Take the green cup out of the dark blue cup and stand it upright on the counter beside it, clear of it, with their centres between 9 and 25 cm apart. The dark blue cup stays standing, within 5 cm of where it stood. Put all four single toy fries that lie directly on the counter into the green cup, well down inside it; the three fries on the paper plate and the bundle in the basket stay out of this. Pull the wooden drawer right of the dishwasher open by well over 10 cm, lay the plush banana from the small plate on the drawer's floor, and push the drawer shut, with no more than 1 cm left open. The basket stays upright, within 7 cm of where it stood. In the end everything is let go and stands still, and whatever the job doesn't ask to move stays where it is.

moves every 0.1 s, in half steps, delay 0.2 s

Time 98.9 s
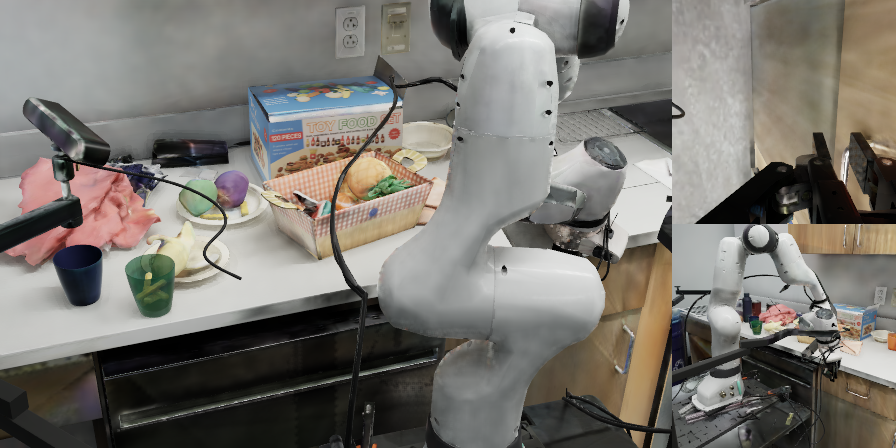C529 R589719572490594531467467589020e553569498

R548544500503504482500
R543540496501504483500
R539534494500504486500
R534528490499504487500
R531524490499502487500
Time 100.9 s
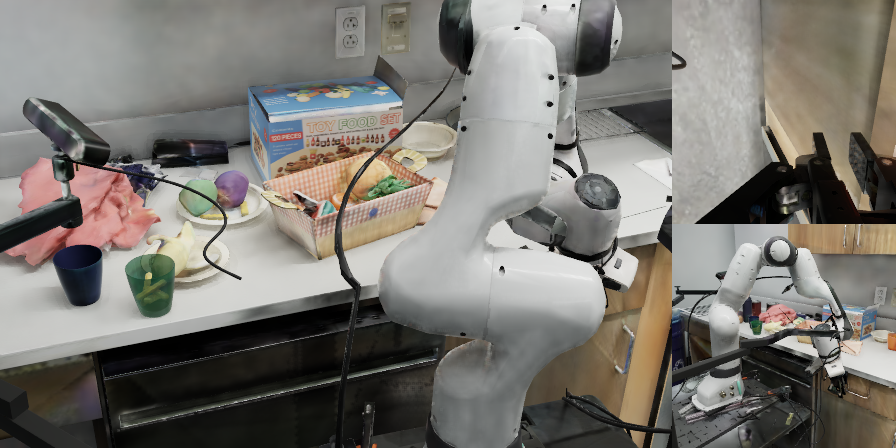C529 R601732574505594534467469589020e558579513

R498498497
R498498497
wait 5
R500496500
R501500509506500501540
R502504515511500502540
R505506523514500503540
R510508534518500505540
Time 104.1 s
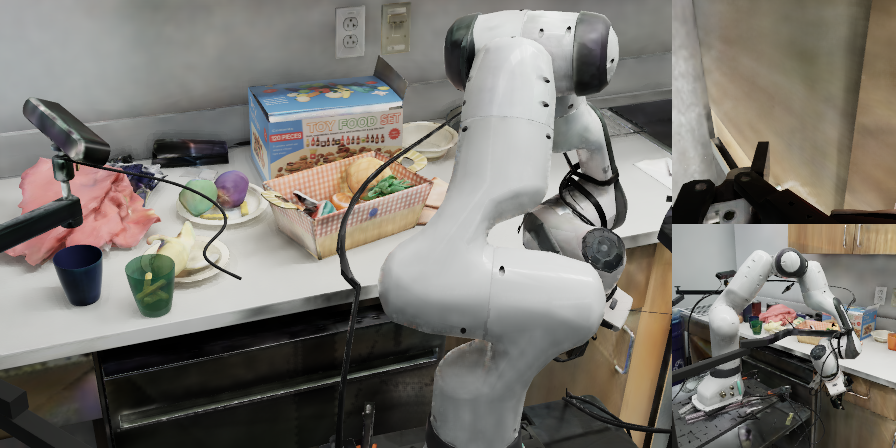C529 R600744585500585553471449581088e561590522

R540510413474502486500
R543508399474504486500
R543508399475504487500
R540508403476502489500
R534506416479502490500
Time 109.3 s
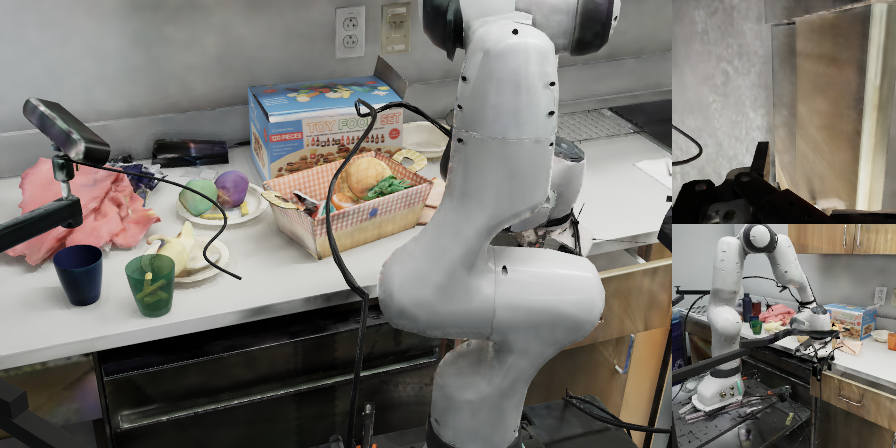C529 R575723568490597522468476592088e551568496

R519516485500498496500
R521506477
R523500466496500493500
R527498450492498491500
R530496429487500491500
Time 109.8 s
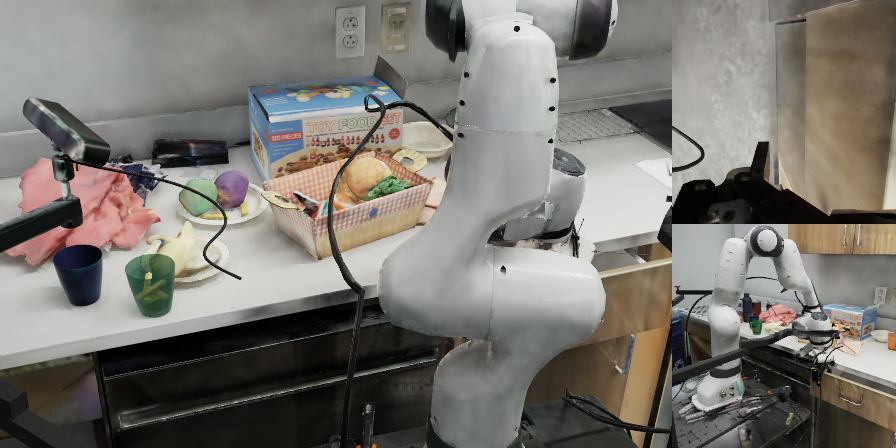C529 R577726567491597521467477592088e551570500

R532492406485502491500
R536490389482504490500
R536490378480504491500
R533488377481504493500
R528488380482504495500
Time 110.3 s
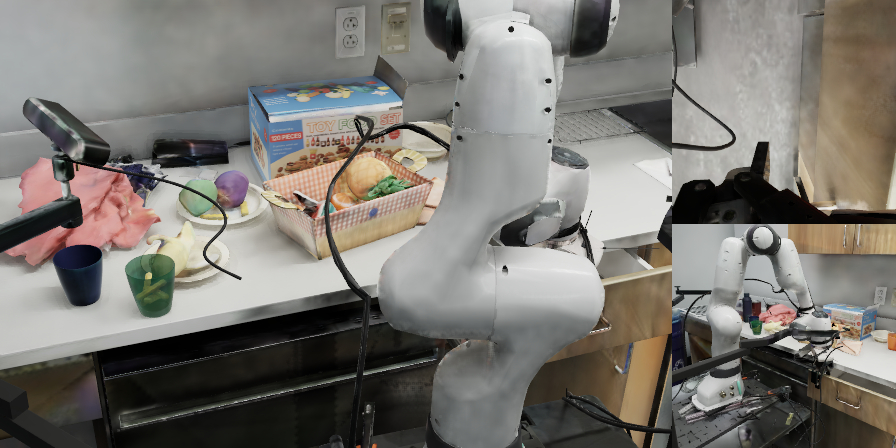C529 R582725558497599511464489593088e551568497

R520488397486504497500
R511488413490504499500
R502482437494504502500
R495476456496504500500
R487458475497504502500
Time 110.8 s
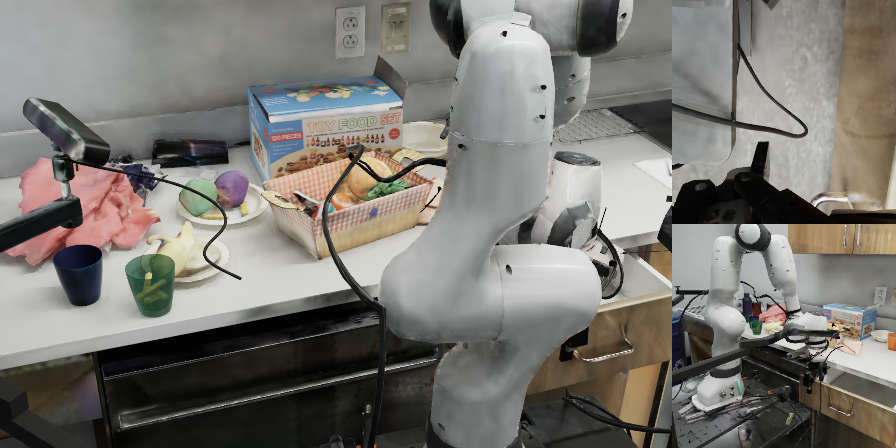C529 R589724543502600500464501593088e553565488

R480444491
R476432499499502506500
R475426506
R481440507
R486458504
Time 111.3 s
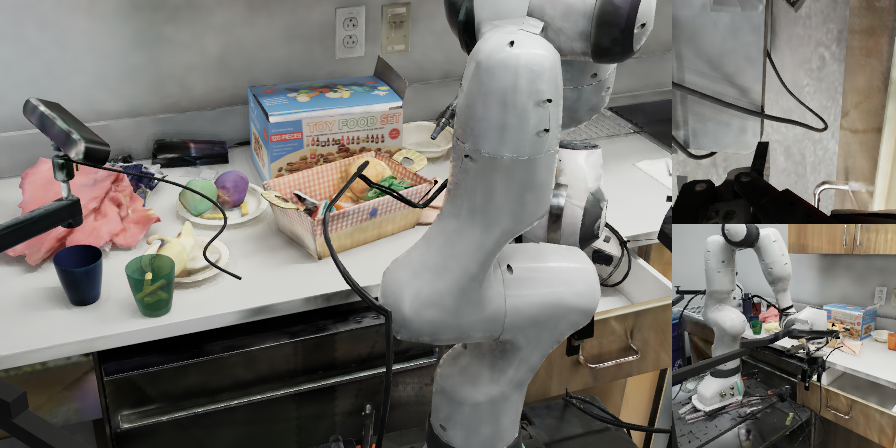C529 R589717541503600495465506594088e555562479

R492476498
R494488494
R494492494
R494494494
R492494495
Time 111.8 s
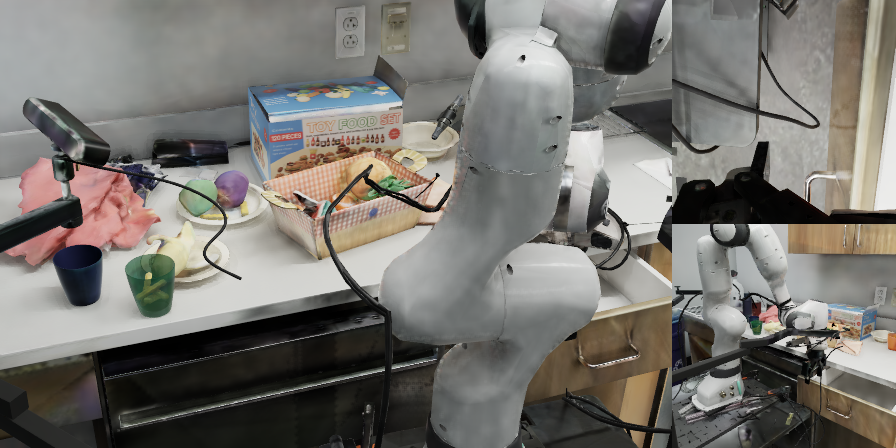C529 R588713542502600496466504594088e557561471

R491494496
R491496496
R493498497
hold
hold
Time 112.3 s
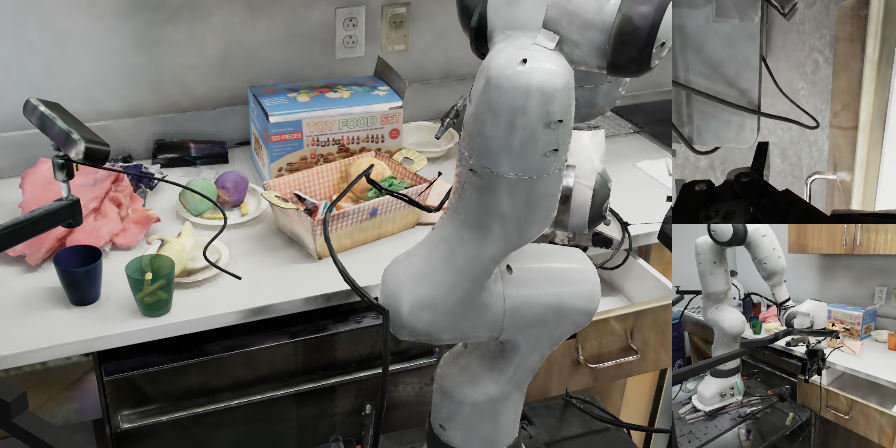C529 R587712541501600497466503594088e557561469

hold
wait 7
R476468518497490499500
R449436535496480498500
R425408550496472500500
R410390560497470499500
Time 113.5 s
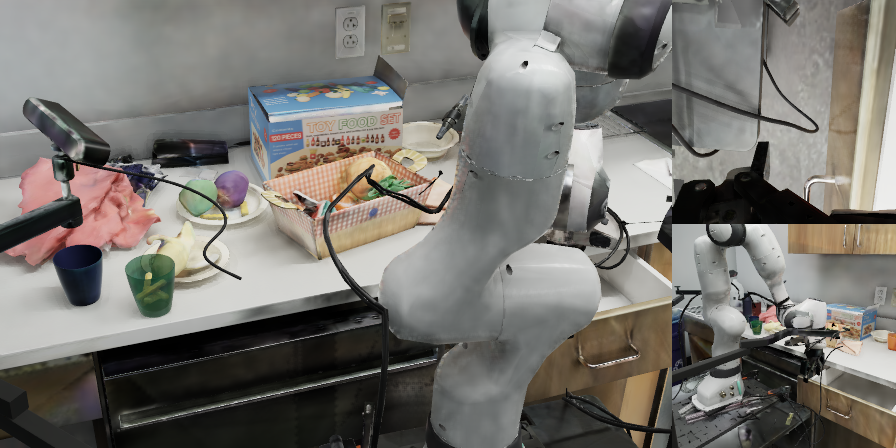C529 R583708543502600495459506591088e556561465

R397390558498470501500
R387396553499470503500
R389418542500476504500
R394436534502482506500
R395448529500486507500
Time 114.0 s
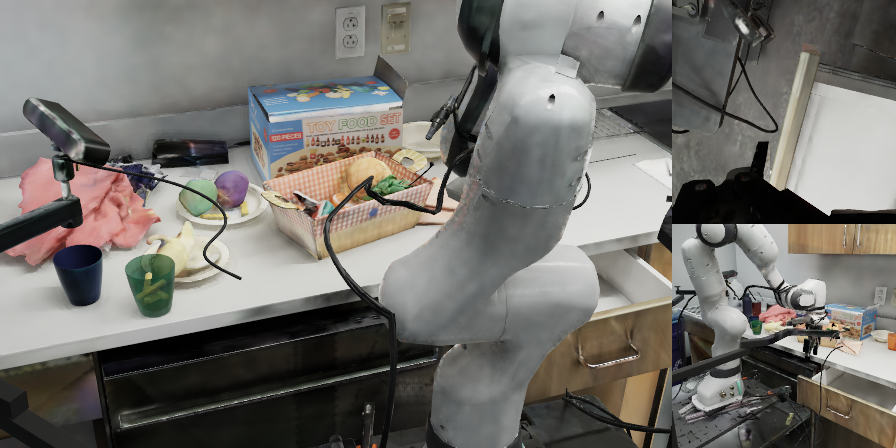C529 R567692552504600494442507581088e556561456

R423466521500494507500
R420470520500494507500
R415472519500494507500
R400468521501490509500
R418474517500494507500
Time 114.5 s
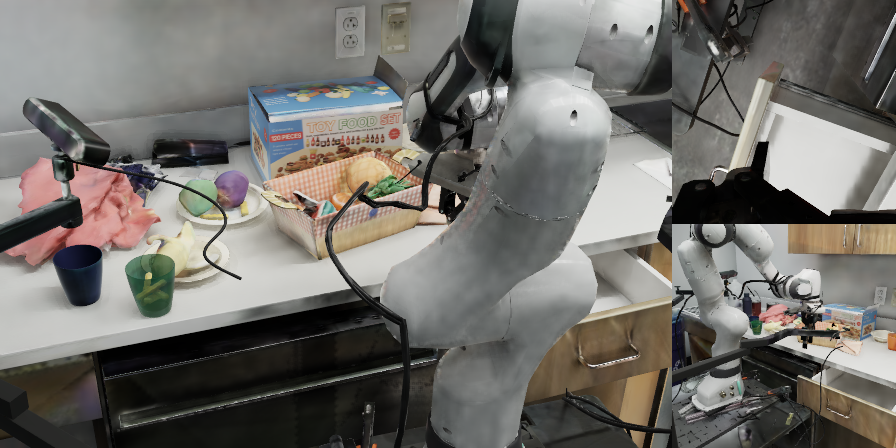C529 R554685555503600495435506576088e556561453

R415474516500494507500
R411472516498494508500
R396468519499492510500
R417474515500494507500
R414476514500494507500
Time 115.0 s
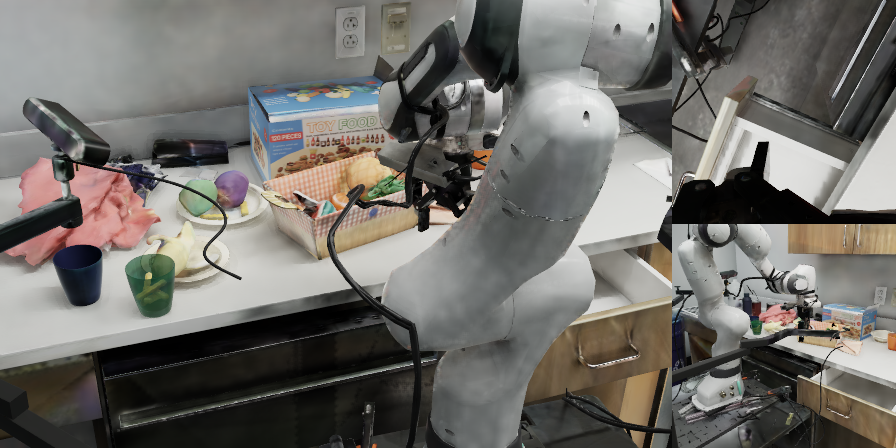C529 R540681558502600497430503571088e555561453

R408478516498492508500
R395474517498490508500
R414480514497494507500
R413484515497494507500
R406488517497492507500
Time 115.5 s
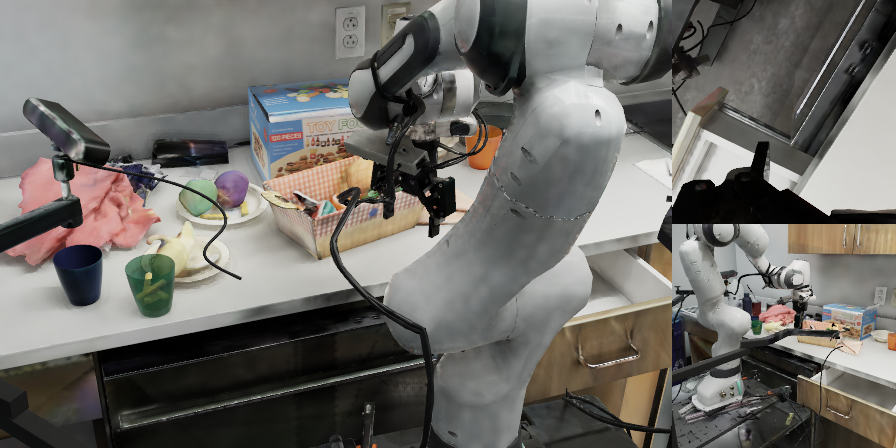C529 R525676560500600499424500565088e554560454

R393486518497490507500
R413492515497494507500
R410494515497494507500
R405494515495492508500
R392492517497490507500
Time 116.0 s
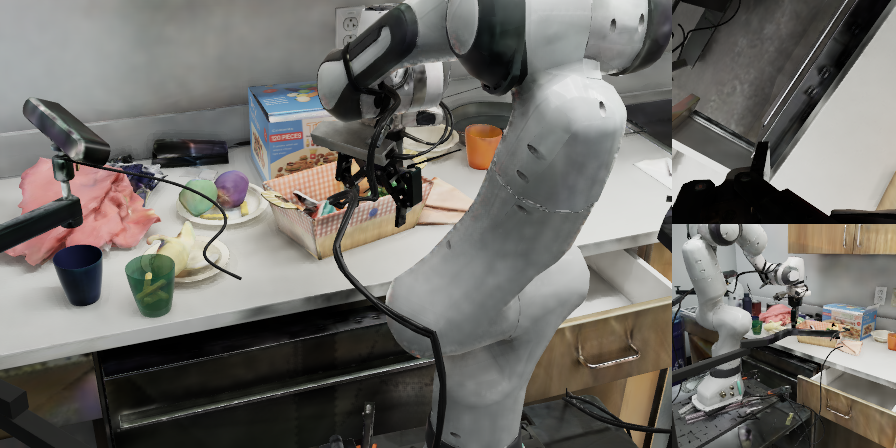C529 R512674562498600500420498560088e552560457

R410494515496492505500
R407498514496492505500
R402500513498492504500
R388498514498492504500
R408500511498494504500
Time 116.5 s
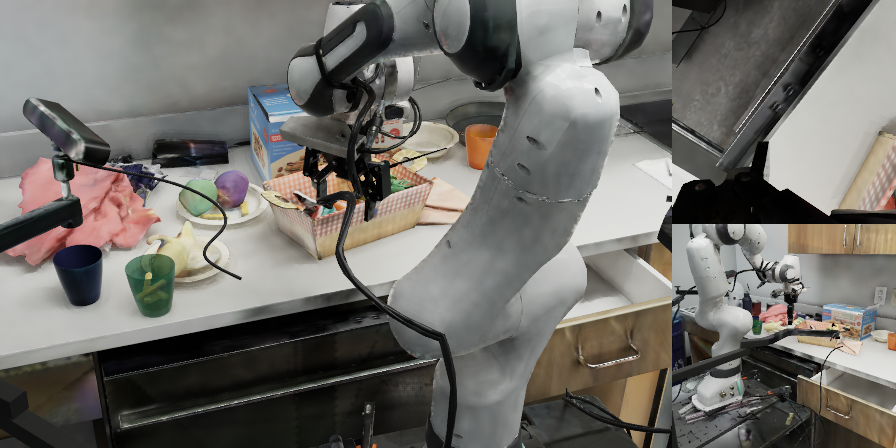C529 R500672563497600501416497554088e549560461

R403504512498494504500
R400506511498494504500
R386506511500492504500
R405506511500496504500
R400510511500494504500
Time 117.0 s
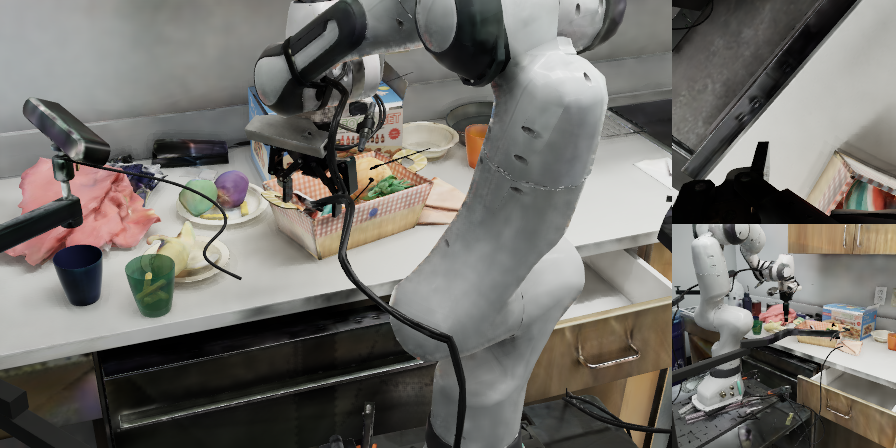C529 R486671564498600502412498547088e544560466

R396512512500494504500
R383512510500492504500
R404512509500496504500
R401514508500494504500
R397516509500494504500
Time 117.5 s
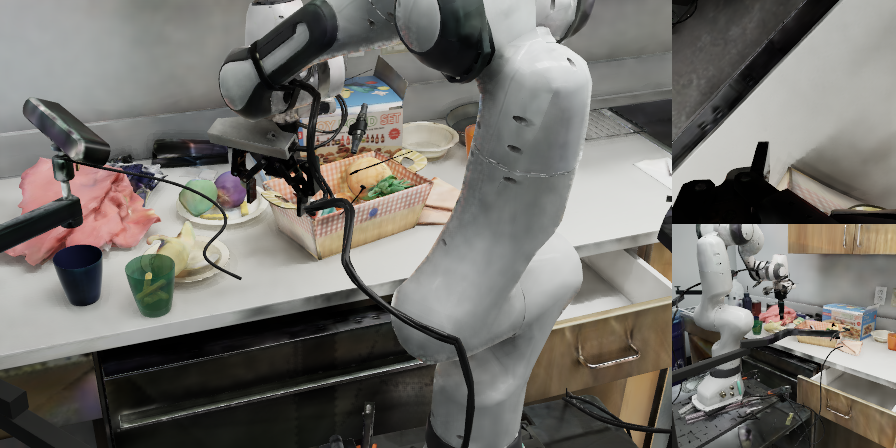C529 R472672564499600504409497541088e539560471

R385516509502492503500
R404516509502494503500
R401518508502494503500
R398518511502492503500
R388518510504490502500
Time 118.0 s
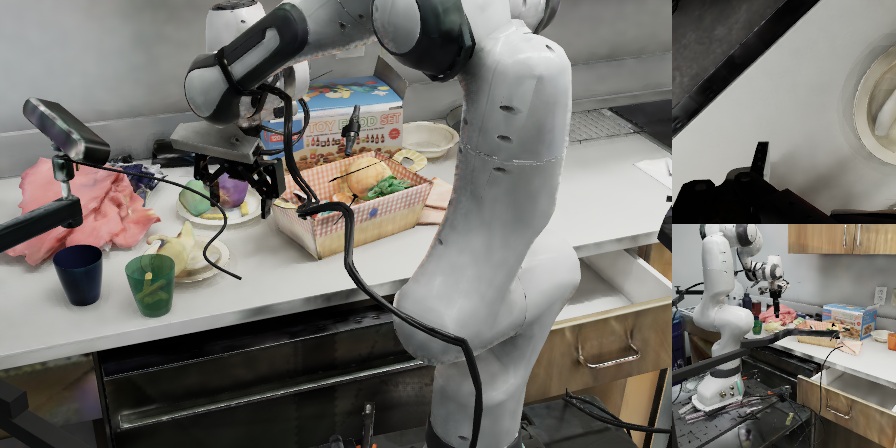C529 R456673564498600505407496535088e532562476

R408516509503494501500
R411518509503494501500
R417516510503494501500
R417514510503494501500
R423514509503496501500
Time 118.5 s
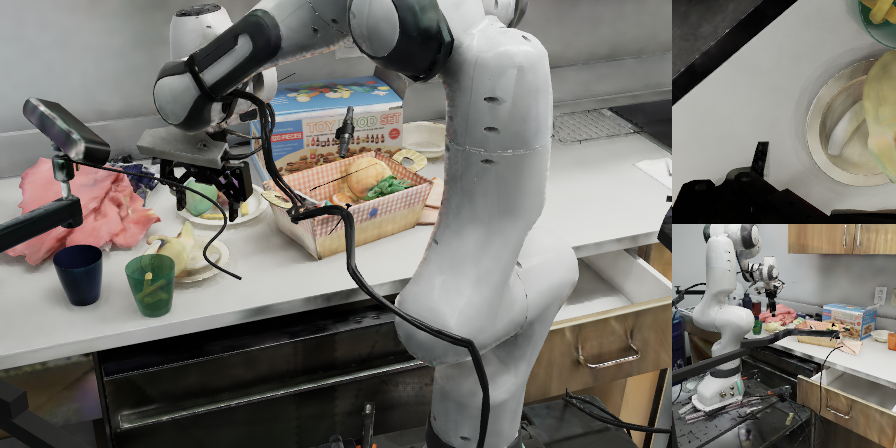C529 R443675564497600506405495529088e526564481

R433514507503496501500
R442514506
R448512504
R453512504502498499500
R454510503
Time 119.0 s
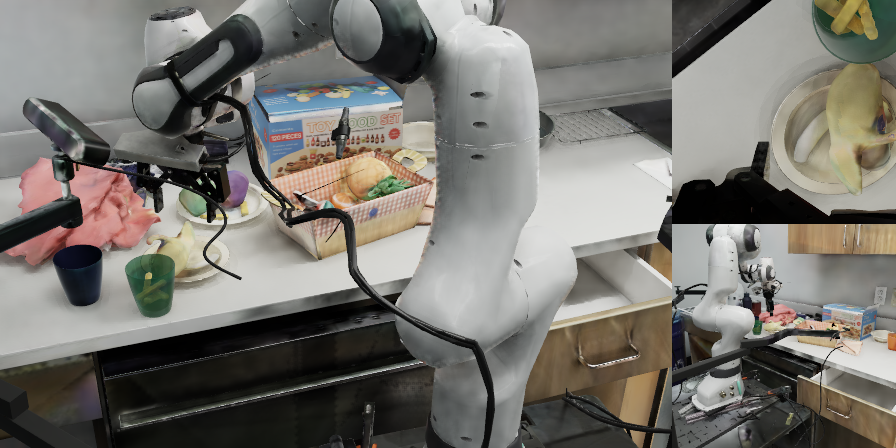C529 R436676565497600507404495527088e522566484

R456510502
R455510500500500500500
R460510500
R467510500
R473510498
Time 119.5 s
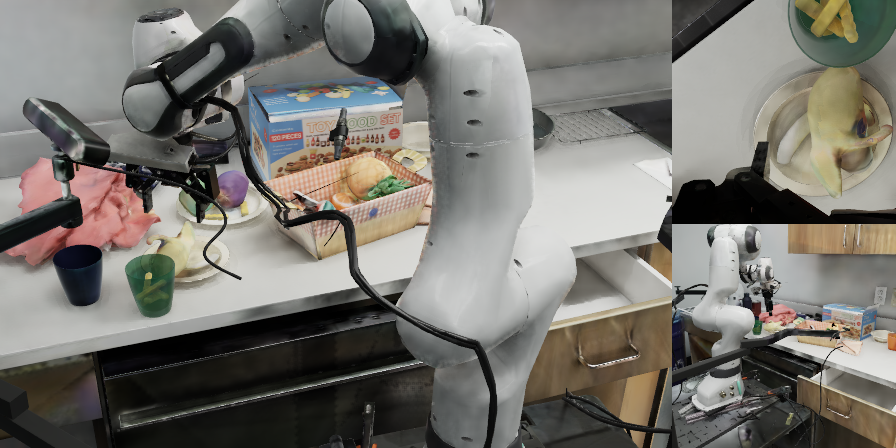C529 R432676565497600508403495525088e520567486

R477508498
R479508497
R482508497
R488506500
R497502502
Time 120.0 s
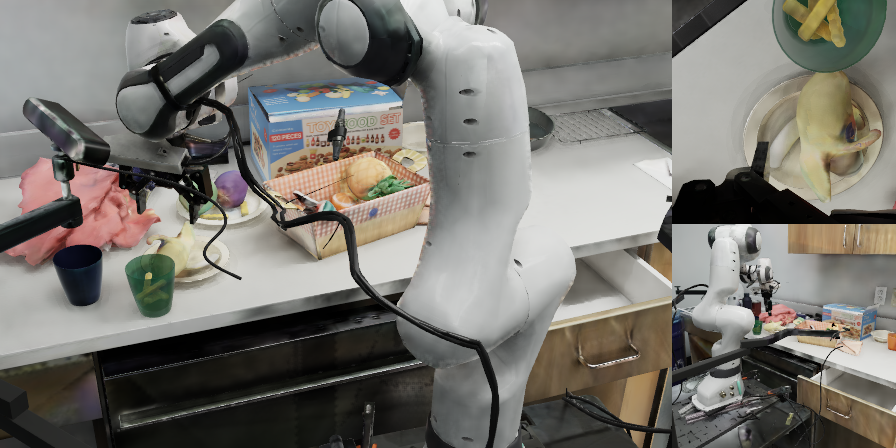C529 R429677565497600508403495525088e518568487

hold
R504498502
hold
hold
hold
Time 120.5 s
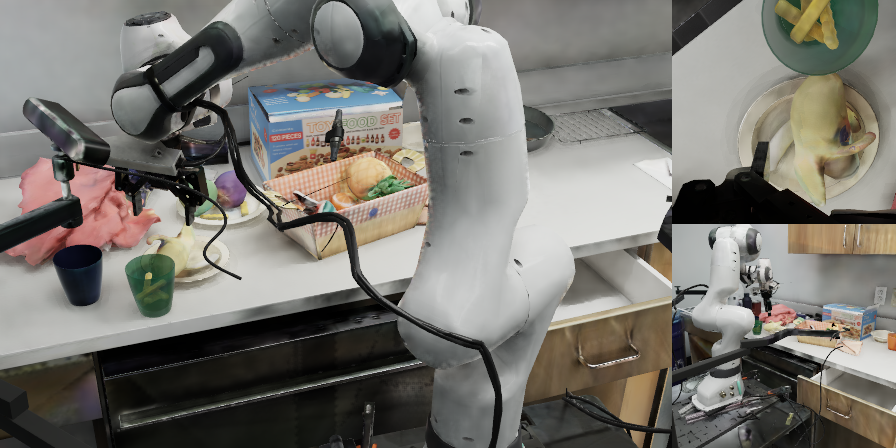C529 R428677566497600508403495526088e517569487

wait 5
R503530498502498499474
R501556497500496500474
R501564497500496500478
R497572502501496502488
R496568505
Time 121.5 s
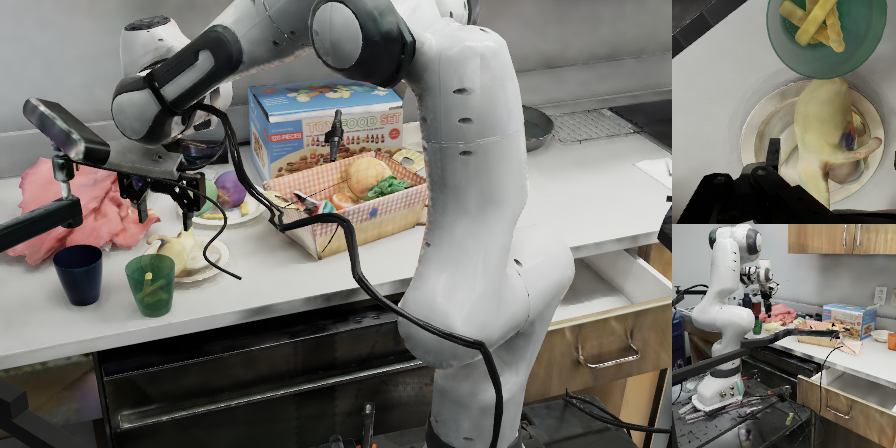C529 R429683565499600507403497525064e515570488

R496560505
R496546505
R495538503
R495532503
R497528502
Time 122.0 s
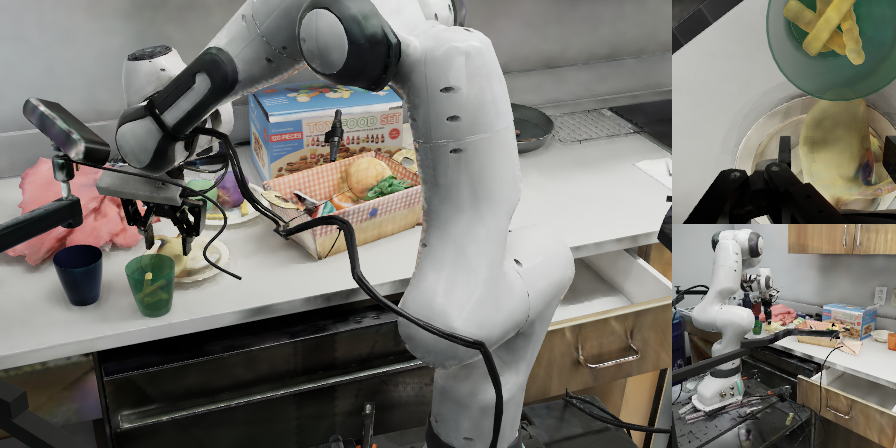C529 R429692565499600507403497524062e513572491

R498528504
R498524504
R498524504
R497524502
R497524502
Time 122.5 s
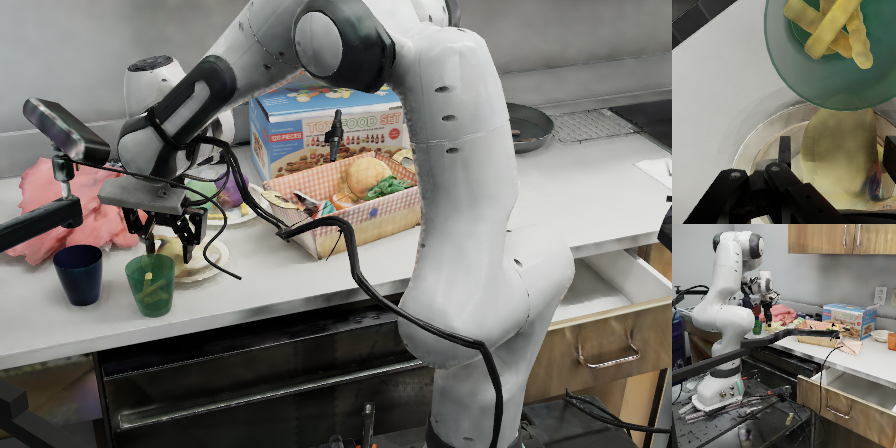C529 R429695565499600507403497524062e511573492

R497520502
R497514502
R497510502
R497508502
R497508502
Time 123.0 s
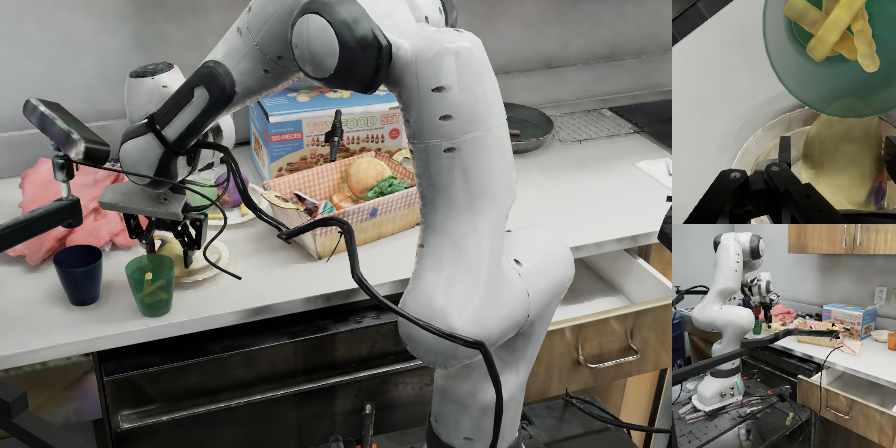C529 R429697565499600507403497524062e511574493

R497508502
R498508501
R500506500
hold
hold
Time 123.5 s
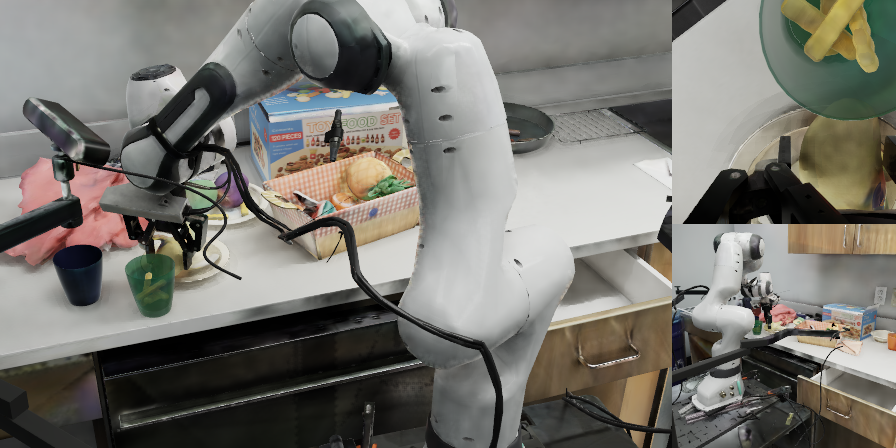C529 R429698565497600508403496523062e511574493

hold
hold
R500498500500500500460
R500498500500500500460
R500498500500500500460
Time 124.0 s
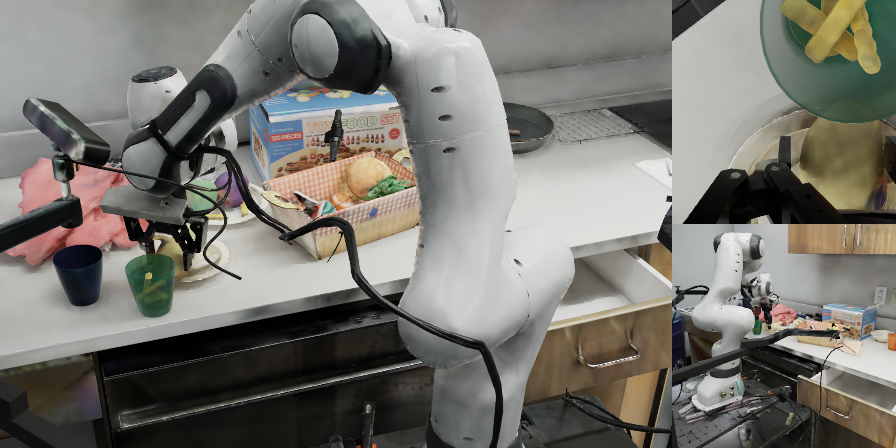C529 R429698565497600508403495523059e511574493

R500498500500500500460
R500498500500500500460
R500498500500500500460
R500498500500500500460
hold
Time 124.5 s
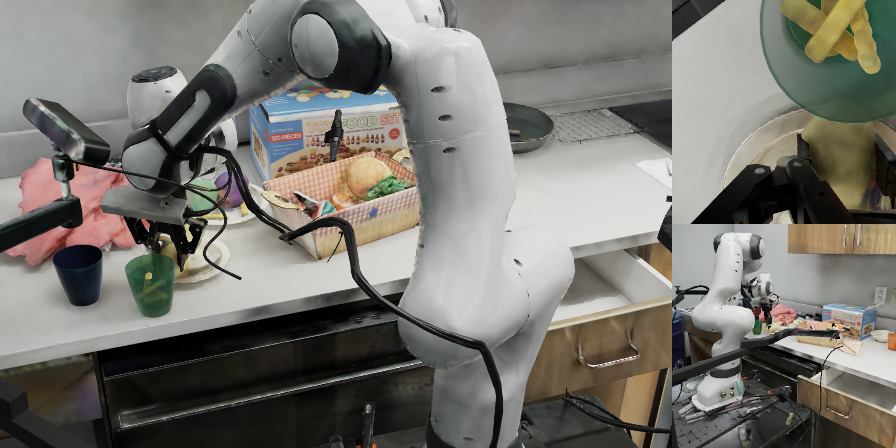C529 R429698565497600508403495523041e512573493

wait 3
R500476504
R503452508
R509416513
R518388517
R531374516
R542370514
R562396496
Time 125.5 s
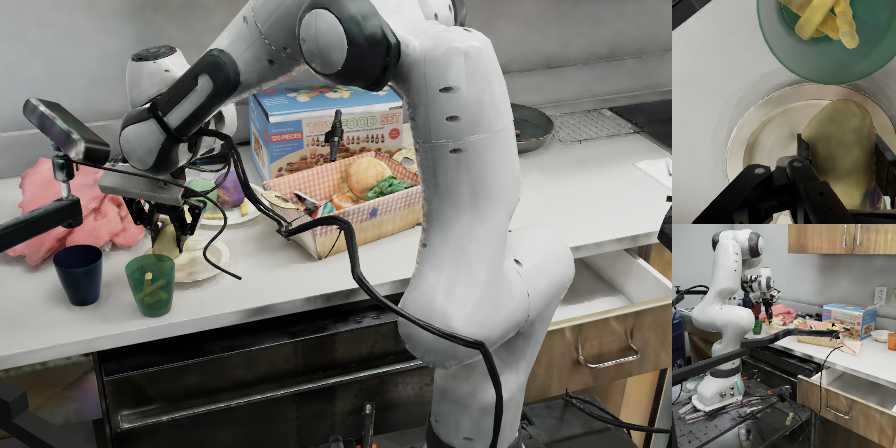C529 R430683569497599510403495525041e516570489

R575424480493498500490
R582448469491498501490
R591470454491498501490
R596480446491498501490
R601486438491498501490
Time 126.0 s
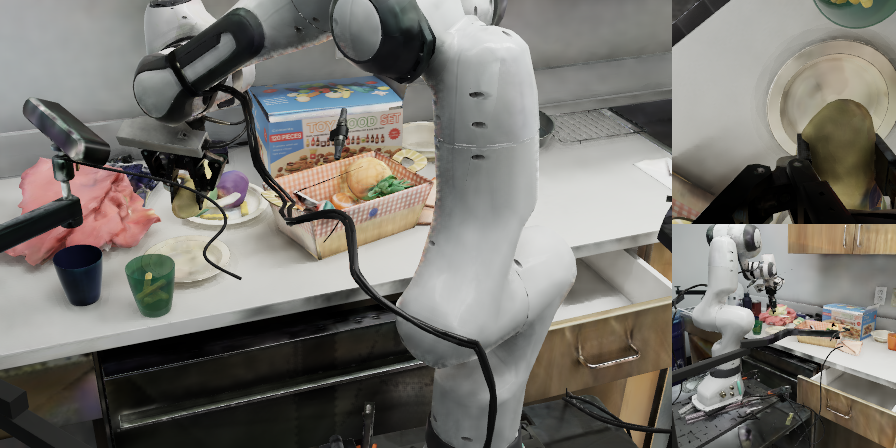C529 R441670569498599511403496526041e524565482

R575490447492498503490
R577490449492498503490
R580490451493498504490
R592490451493498504490
R573492458493498504490
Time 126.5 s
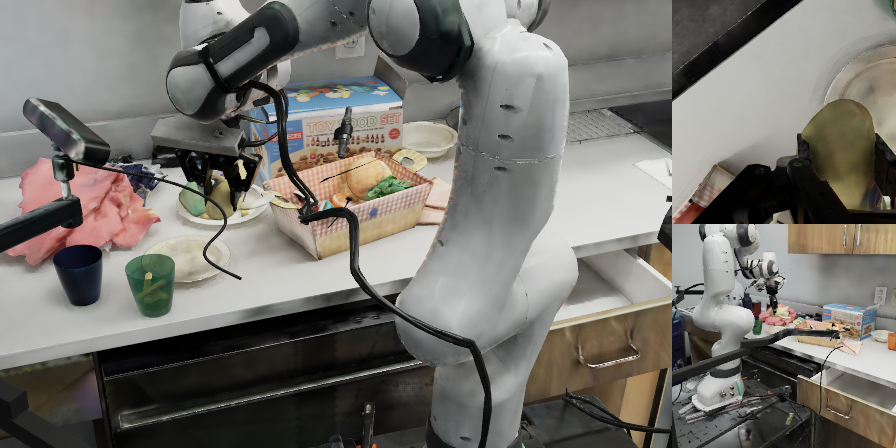C529 R456668563500600510404497527041e534561473

R575492462493498504490
R579492464493498504490
R591494464493498504490
R572494468493498504490
R575494469493498504490
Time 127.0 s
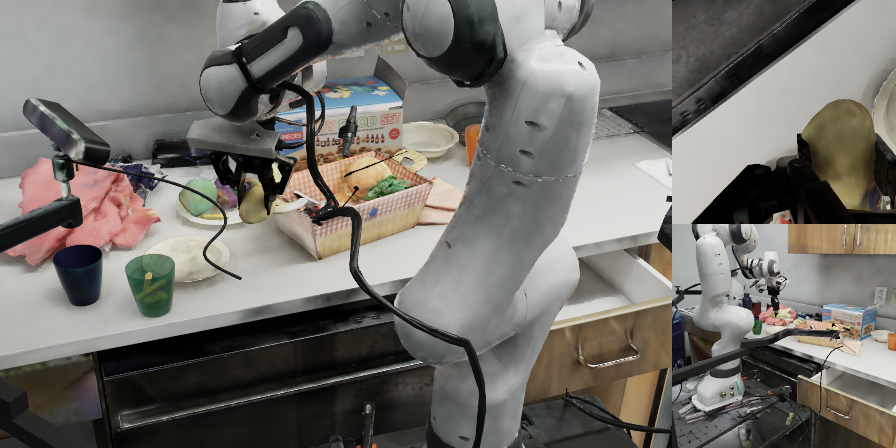C529 R470667559500600509404498528041e542560466

R579494471493498504490
R592496472493498504490
R573496477495498503490
R575496480495498503490
R580498484495498503490
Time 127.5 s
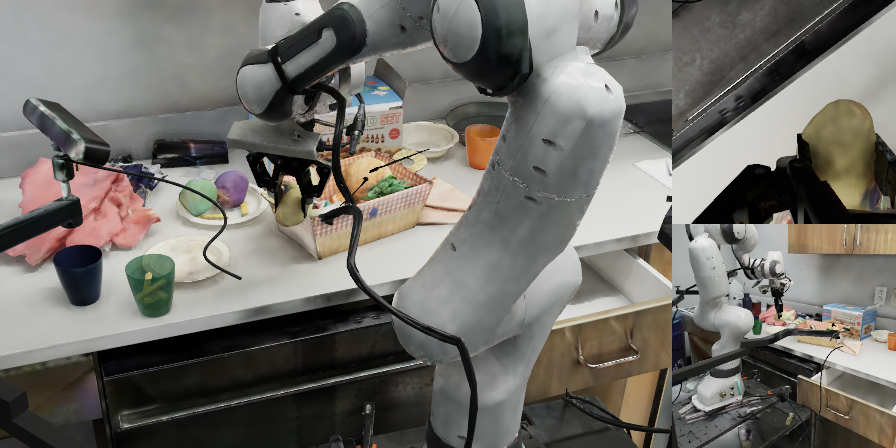C529 R485667557500600507405498530041e549560459

R594500488495498503490
R576500489
R579498490
R583500492
R596500494497496499490
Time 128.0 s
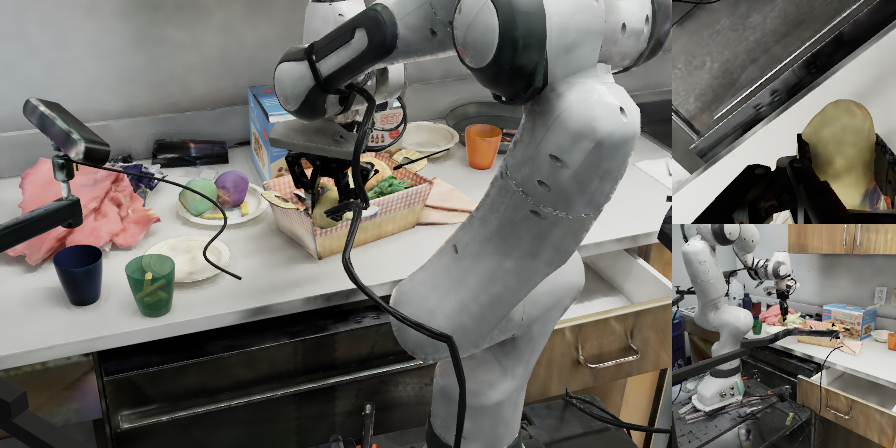C529 R498668557498600506405496532041e554561453

R577500494
R579498494
R584500494496496498490
R597500495
R575500495
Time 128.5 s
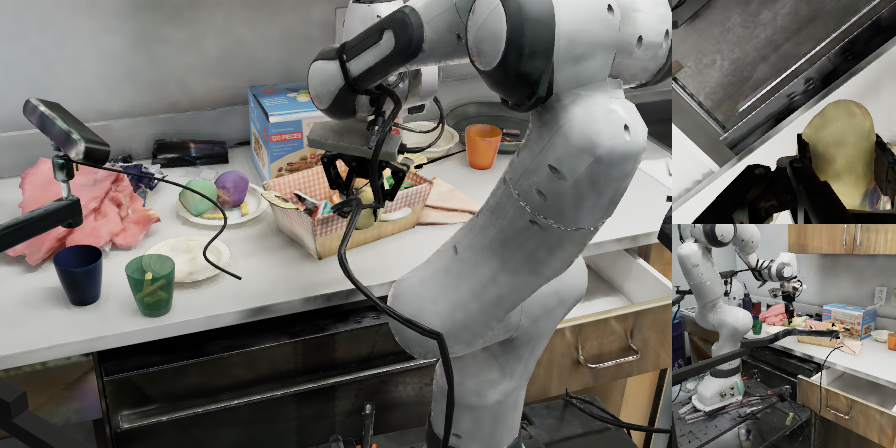C529 R514669557498600505406497533041e557562449

R578500496497498499490
R582500495
R595502496
R575500495
R576504497
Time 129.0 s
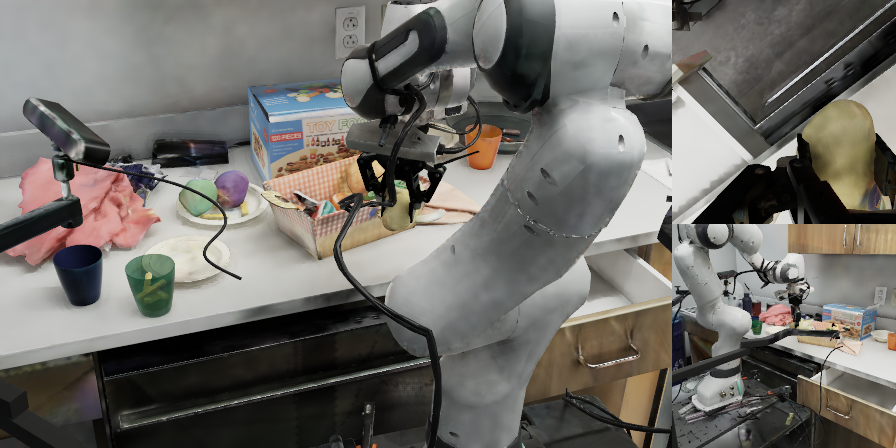C529 R527670559499600504406498534040e558562447

R580506499497496499490
R593510500
R574506500
R576512504497498499490
R579516509
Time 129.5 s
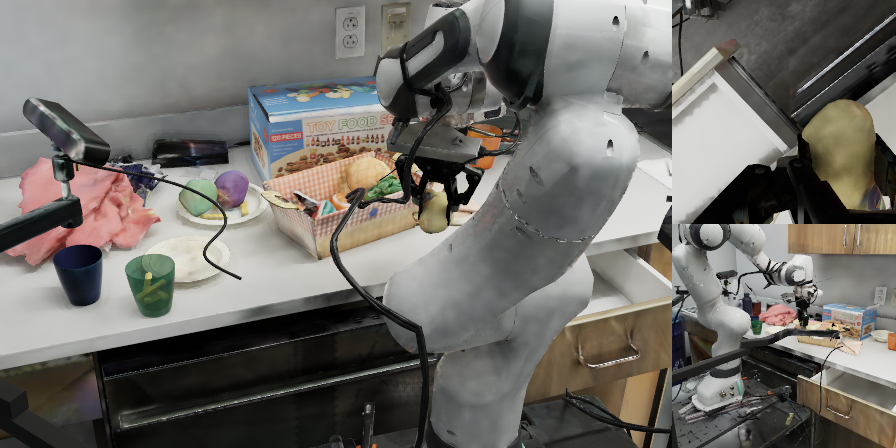C529 R543672559499600503406498535040e559563445

R591520513
R573518515
R577520520499498498490
R582524524
R595526527498498497490
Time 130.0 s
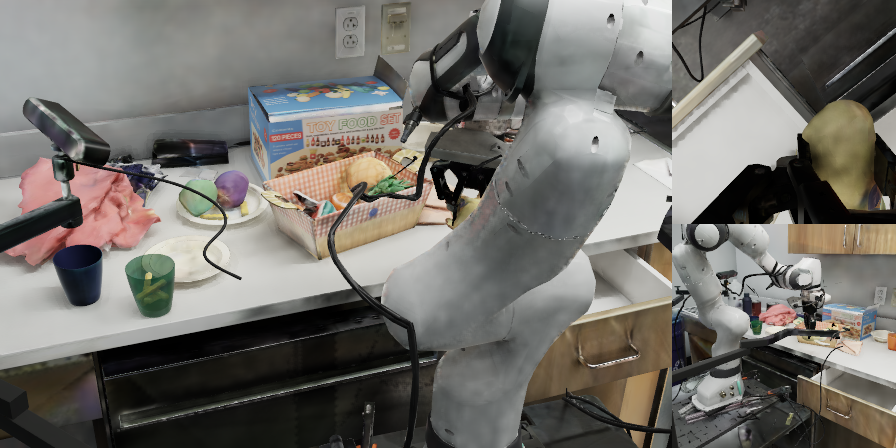C529 R554675559498600502407497536040e559562447

R580520525
R581522527
R585526529497498495490
R596532531
R579526528
